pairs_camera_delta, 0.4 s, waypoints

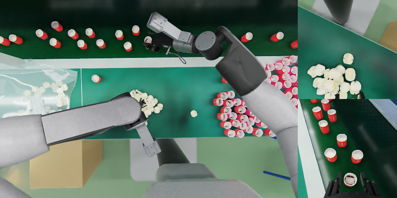R -1 -237 681, -69 -31 66, 41 -91 0, 41. L -53 32 679, -2 0 100, -89 46 -2, 44. Camera 731, 1 0 -100

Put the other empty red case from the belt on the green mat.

R: position x=-1 y=+1 z=+21 rotation rx=-0.1 ry=+0.2 rz=-0.1 grip=-1 | L: position x=-33 y=+1 z=+2 rotation rx=+0.5 ry=-0.1 rz=-31.3 grip=-1
